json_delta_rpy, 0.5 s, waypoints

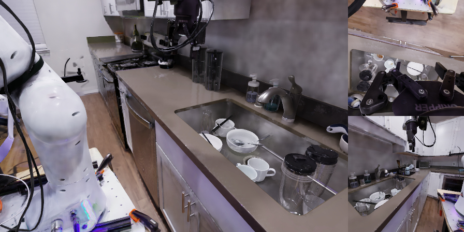R 388 10 349, -8 2 -100, -6 100 2, 83. Camera -16 -494 471, 52 72 -46, 81 -59 -2

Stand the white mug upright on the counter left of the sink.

{"arm": {"position": {"x": 42.0, "y": -19.2, "z": -63.4}, "rotation": {"roll": -1.7, "pitch": -2.8, "yaw": -2.7}, "grip": 0.93}}
